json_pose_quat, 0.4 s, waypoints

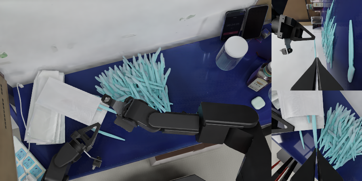R 455 52 101, 21 23 -95, 73 -69 0, 3. L 444 150 83, 53 -85 -2, -1 2 -100, 1. Camera 219 74 1221, 27 -7 -96, -25 -97 0
{"right": {"position": [0.455, 0.052, 0.101], "rotation": [0.064, -0.907, -0.391, -0.145], "gripper": 0.003}, "left": {"position": [0.444, 0.150, 0.083], "rotation": [0.195, -0.196, 0.686, -0.673], "gripper": 0.001}}

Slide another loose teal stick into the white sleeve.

{"right": {"position": [0.464, 0.061, 0.107], "rotation": [0.066, -0.907, -0.385, -0.156], "gripper": 0.000}, "left": {"position": [0.437, 0.138, 0.087], "rotation": [0.183, -0.182, 0.686, -0.681], "gripper": 0.000}}
